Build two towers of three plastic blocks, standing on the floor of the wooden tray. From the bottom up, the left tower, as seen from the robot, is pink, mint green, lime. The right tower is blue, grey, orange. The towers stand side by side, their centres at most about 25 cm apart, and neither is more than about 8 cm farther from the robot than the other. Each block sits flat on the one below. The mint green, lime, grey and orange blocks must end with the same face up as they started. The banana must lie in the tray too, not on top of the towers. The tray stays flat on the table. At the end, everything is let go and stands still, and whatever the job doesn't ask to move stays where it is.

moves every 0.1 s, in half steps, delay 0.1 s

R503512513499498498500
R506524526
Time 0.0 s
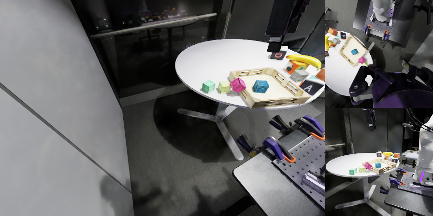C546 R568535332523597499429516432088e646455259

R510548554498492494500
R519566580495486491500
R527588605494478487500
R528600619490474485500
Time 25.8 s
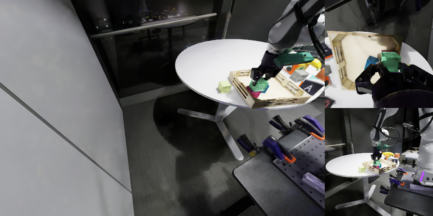C546 R621613395500600498400500491048e629461317

R493502516
R494502515
R497504513
R498502510
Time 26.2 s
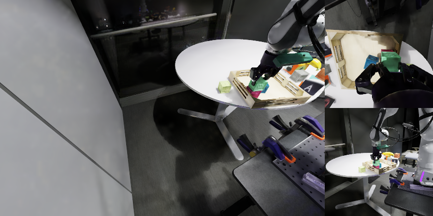C546 R620613397500600500400500491048e629462318

R499502506
hold
hold
hold
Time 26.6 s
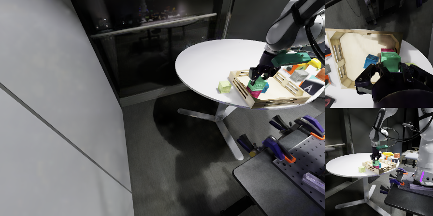C546 R620613398500600500400500492048e628462318

hold
hold
R502498499500500500540
R502498499500500500540
R502498499500500500540
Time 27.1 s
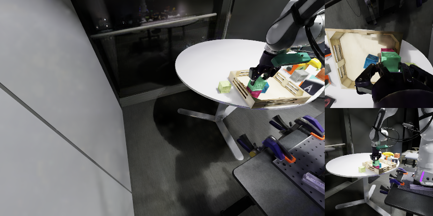C546 R620613398500600500400500492055e628462318

R502498499500500500533
R502498499500500500525
R502498499500500500516
R502498499500500500508
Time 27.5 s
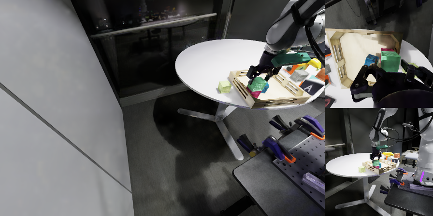C546 R620613398500600500400500492088e628462318

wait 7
R499480498
R499462498
R512430505
R526404510497498500500
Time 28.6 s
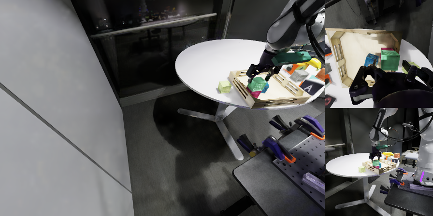C546 R620610398500600501400500492088e630461316

R569402531496492498500
R609412550495488497500
R639434565492480496493
R651454573492476496493
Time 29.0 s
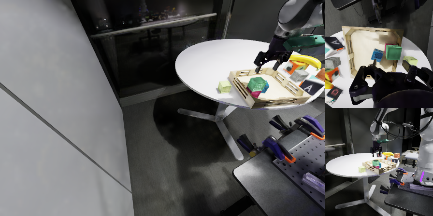C546 R628598403500600500400500490087e634458311

R650468579489472496490
R645478582488470495495
R642488588486468493490
R643494592485466494494
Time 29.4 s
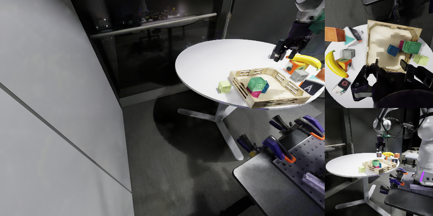C546 R654589414501600497402500478076e639460316

R644498594485464494491
R646498595485464494495
R647500597485464494500
R647502600485466494500
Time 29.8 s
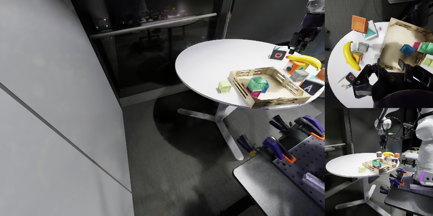C546 R672586424503600493406501466066e642465325

R648506601486466496500
R649508603488468495500
R642514598488470495500
R633520595489472496500
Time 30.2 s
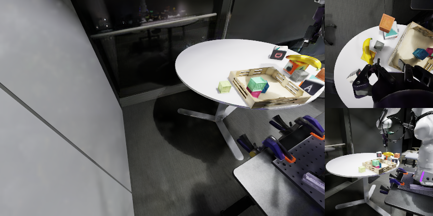C546 R698583437507599489412501452066e650477338

R611526585490476498500
R593532579490480498500
R565538563492484499500
R542542551494486499500
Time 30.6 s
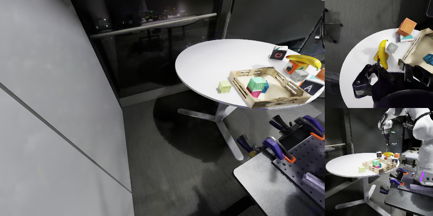C546 R714584445509599486416501446066e657490347

R519536539497488500500
R503528529498490501500
R495520522497492503500
R491514518497492503500
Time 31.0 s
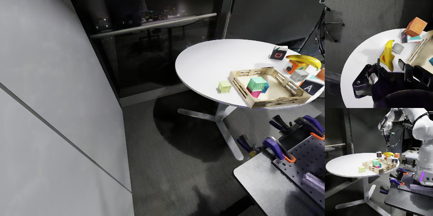C546 R718586448510598486417501445066e660497351

R491514515497492503500
R490516513498492501500
R493518511498494501500
R495514507
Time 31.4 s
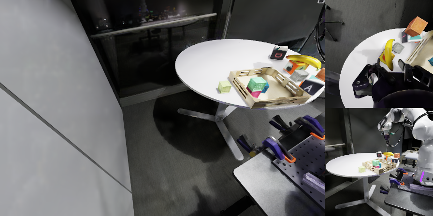C546 R717587449510598486418500443066e661499351

R498508504
hold
R500496500
R499494498
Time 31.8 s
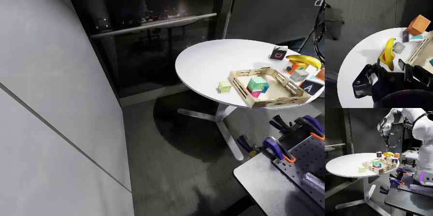C546 R717589450510598485419500442066e661501352

R497496497
R497498497
R497498497
R497498497
R497498497
R497498497
R497498497
R497498497
R497498497
R499498496
R499498496
R499498496
R499500496
hold
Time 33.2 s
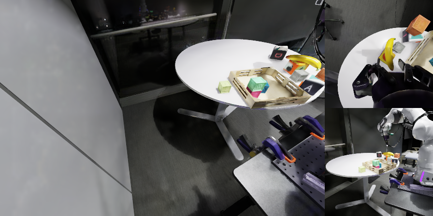C546 R717588450510598485418500442066e661501352

hold
hold
hold
hold
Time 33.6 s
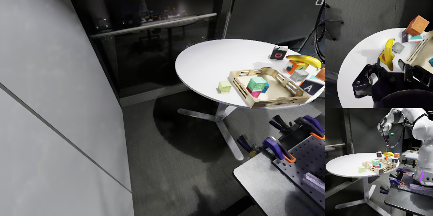C546 R717588449510598485418499442066e661500352

hold
R497518500
R496534495
R497560490502496499500
R499578486503494500500
R500578484502494499500
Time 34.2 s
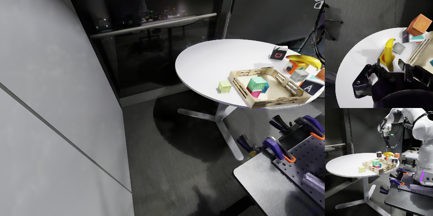C546 R716595448510598485419499442066e661500352

R501572486
R504562492
R506560495
R507556499
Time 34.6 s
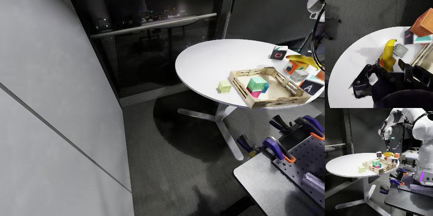C546 R716603445509598485419499441066e660500352

R510554502
R508546504
R508538504
R508528506
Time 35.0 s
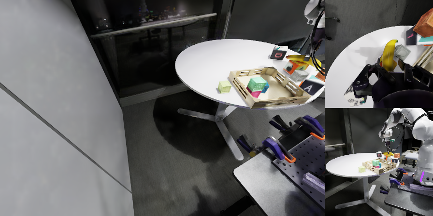C546 R716610443510598485419499441066e661501353

R508518509
R507514512
R507512512
R507512512
R507512512
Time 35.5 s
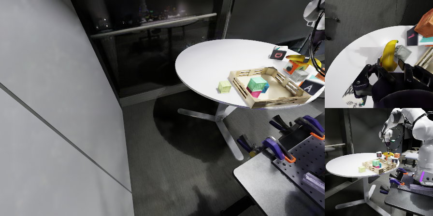C546 R716611443510598485419499441066e661502353

R506510511
R506508508
R506504508
R505500506
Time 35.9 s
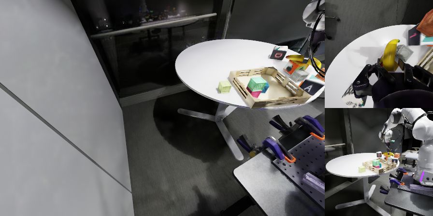C546 R717613444510598486420500440066e661502353

R505498506
R505498503
R504498499
R503500497
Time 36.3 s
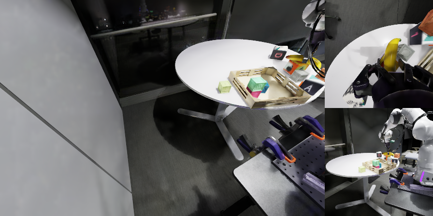C546 R717613445511598486420500440066e661503353

R502500496
R499500496
R499498496
R497498497
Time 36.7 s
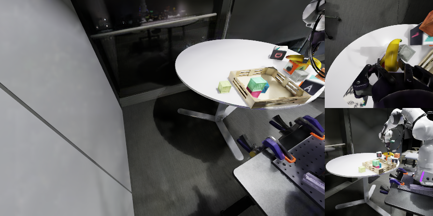C546 R718613445511598486420501440066e661503353

R497498497
R497498497
hold
hold
hold
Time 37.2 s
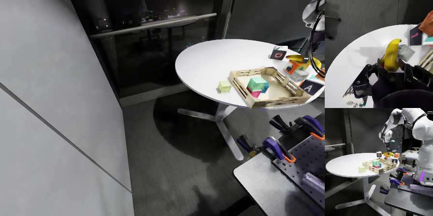C546 R717613444511598486420500440066e661503353

R500498500500500503460
R500498500501500502460
R500500500500498500460
R500500500500498500460
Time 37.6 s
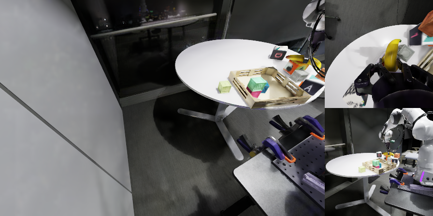C546 R717612444510598486420500440045e661503353

R497500500500498500460
R497500500500500500463
R500500500500500500467
R500500500500500500467
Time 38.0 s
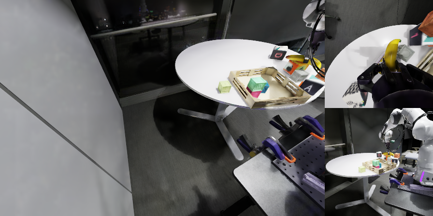C546 R717612444510598486420500440033e661503353

R500500500500500500467
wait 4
R500480500
R500462500
R496420498
R493382495
R463358484
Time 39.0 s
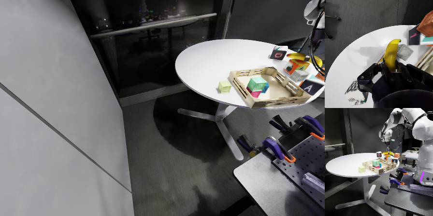C546 R717606445510598486420500440033e660500352

R430350472499498498490
R384384456496494498490
R347422439495492497490
R327474428493492495490
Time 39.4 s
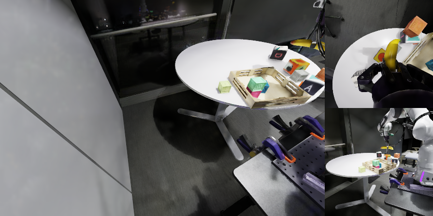C546 R706587445511598486423500436033e655489347

R320512420493492495490
R332548421495492494490
R344570424498492494490
R365592430498494494490
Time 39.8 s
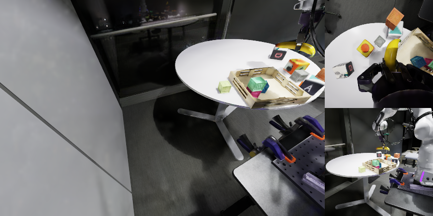C546 R683589438514598483427498432033e645480342

R380608436498494494490
R407620447501494494490
R429628457501496494490
R457622473501498494490
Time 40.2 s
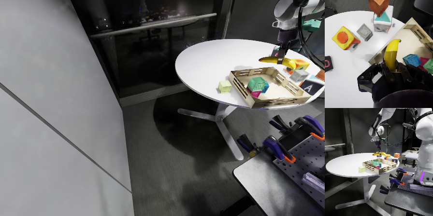C546 R664605430516597481431497428033e639479341

R478614482501500494490
R495594494503500495490
R502574499503502495490
R504554502505504496490
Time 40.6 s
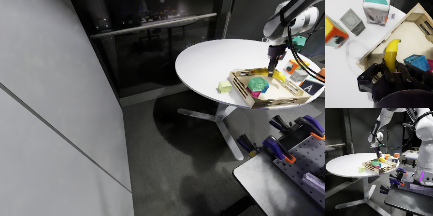C546 R659622427517596480433497426033e637484346

R504542505505504496490
R501530507505504496490
R502524509505504496490
R502516509505506496490
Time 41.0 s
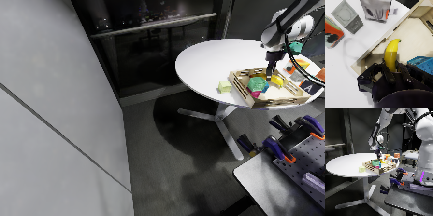C546 R659628426518596480434497425033e637487348

R502510509505506496490
R502508509505506496490
R502506509505504496490
R502506509505504496490
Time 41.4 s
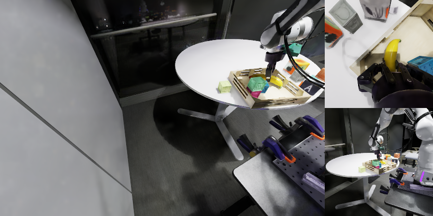C546 R659629426518596480434497425033e637488348

R504506507505504496490
R502506506
R503504503
hold
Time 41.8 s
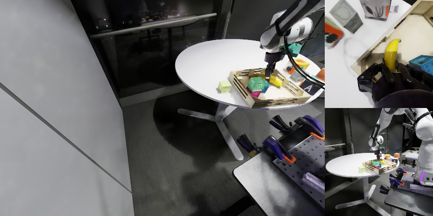C546 R659630427518597482432499426033e636488348

hold
hold
hold
R504500499
hold
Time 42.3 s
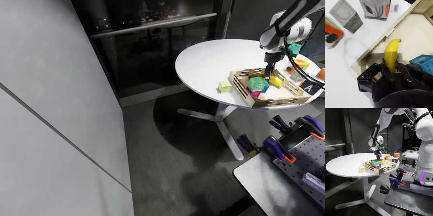C546 R659630427519597482432500427033e636488349

hold
hold
hold
hold
R499498498498500501533
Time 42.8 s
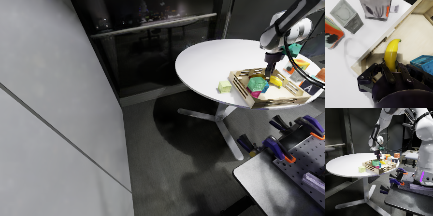C546 R659630427519596482432500427033e636489349

R499498498498500501533
R499498498498500501533
R499498498498500501526
R499498498498500501517
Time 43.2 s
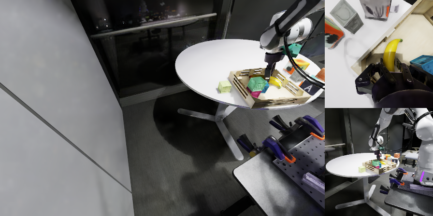C546 R659630427519596482432500427057e636489349

R499498498498500501509
hold
hold
hold
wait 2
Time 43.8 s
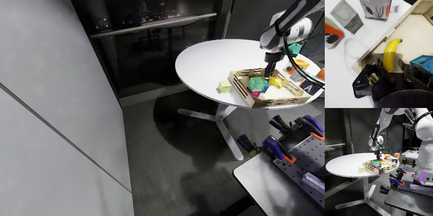C546 R659630427519596482432500427066e636489349

hold
hold
R495482504
R491464508
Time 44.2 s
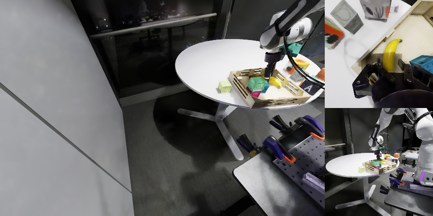C546 R659629427519596481432499427066e636488348

R497430513501502502500
R504400515503504503500
R546394509508522504508
R586402504514538507508
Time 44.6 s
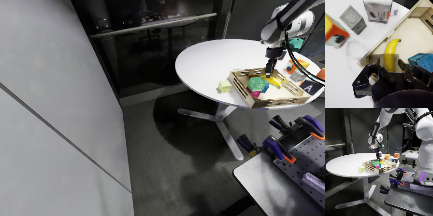C546 R660620430519597482431500428068e638485346

R620426495518554509514
R635448488519566510508
R634466483522572511512
R627474484523574509506
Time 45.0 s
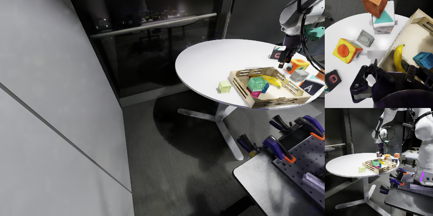C546 R677610431511598485416501446083e643481343

R616482490523570509505
R610488492522564508500
R594498495519554505500
R584504495517544504500
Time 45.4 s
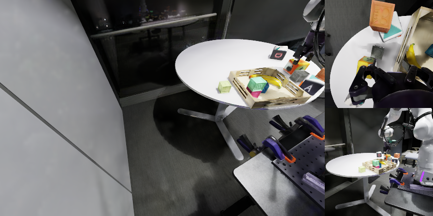C546 R696608430502600493403500476088e652480341

R558516499513534503500
R538526502510524500500
R521526506506516498500
R509522508506512498500
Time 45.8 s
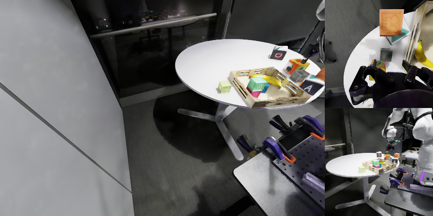C546 R706609428499600498400499491088e656481340

R504516507503508497500
R504510507504508499500
R504506507503506497500
R504506507503506497500
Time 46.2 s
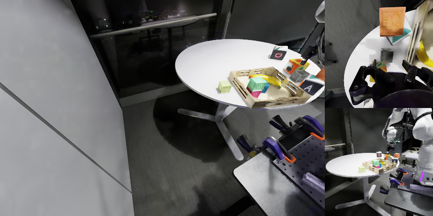C546 R706610429499600498400499493088e656481341

R504506507503506497500
R501506504
R501504502
R499502498
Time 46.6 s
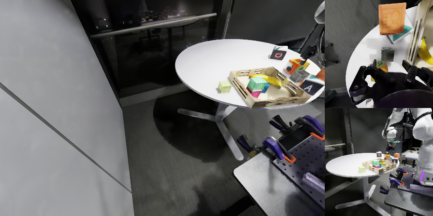C546 R706610430500600499400500495088e656482341

hold
hold
hold
hold
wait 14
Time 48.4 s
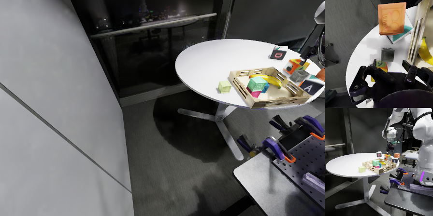C546 R706610429500600500400500495088e656482341

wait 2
R500526503
R501552504500498500500
R502572506
R504588507
R506588508
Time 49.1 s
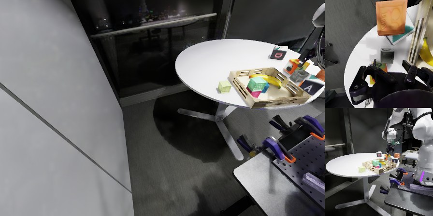C546 R705616428500600499400500495088e657484343

R506580511
R506564511
R506550513
R507534515
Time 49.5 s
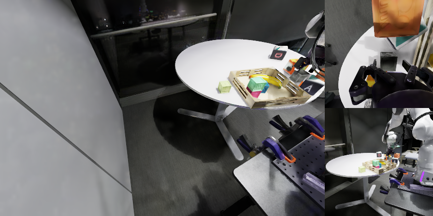C546 R705625427500600499400500495088e658487345

R507522518
R507516518
R507514518
R507514518
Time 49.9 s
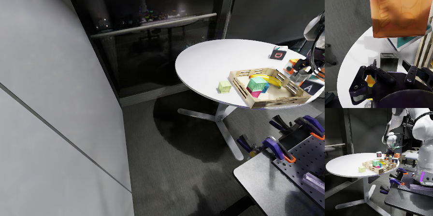C546 R705627427501600499400501495088e658489346

R507514518
R506514516
R503512510
R502508506
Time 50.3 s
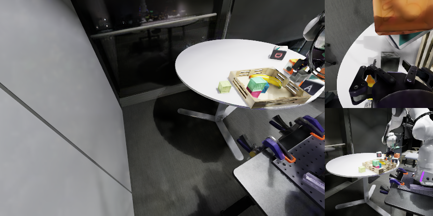C546 R706628429500600500400500495088e659490347

hold
hold
R500494497
R501494494
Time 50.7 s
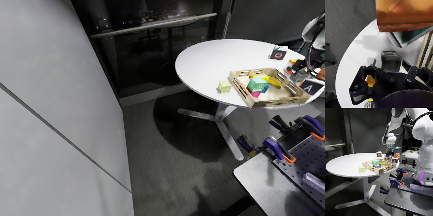C546 R706629430500600500400500494088e659491348

R499496493
R499496493
R499496493
R499496493
R498496494
R498496494
R497496497
R497496497
